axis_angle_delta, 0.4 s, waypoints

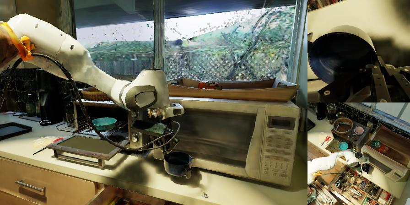R 662 -307 89, 17 -8 -98, 19 98 -4, 4. Camera 25 -605 436, 86 48 -19, 48 -88 -1

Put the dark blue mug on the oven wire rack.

position: -1.9 5.4 15.3; rotation: -0.12 0.00 0.99 8.2; gripper: 0.0
